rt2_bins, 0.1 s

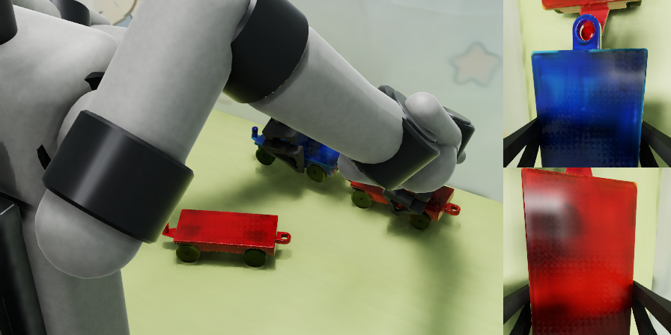R 594 -179 35, 29 30 -91, 95 0 30, 77. L 590 -1 55, 29 -26 -92, -95 0 -30, 76. Camera -364 -460 792, 69 42 -59, 52 -86 0

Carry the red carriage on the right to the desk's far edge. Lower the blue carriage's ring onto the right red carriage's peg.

0 128 128 128 128 128 128 55 128 128 127 128 128 128 56
